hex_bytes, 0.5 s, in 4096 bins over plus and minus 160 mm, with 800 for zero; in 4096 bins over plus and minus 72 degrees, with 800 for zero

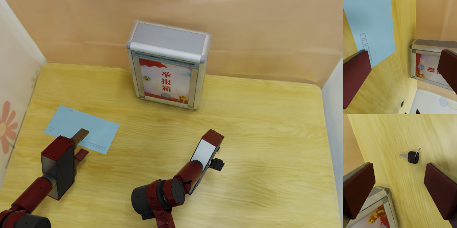R 118 851 313, 39 70 60, -38 71 -59, 54. L -253 829 321, 34 46 82, 18 -89 42, 73. Camera 919, 0 89 45, 100 0 0

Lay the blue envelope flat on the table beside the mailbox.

done
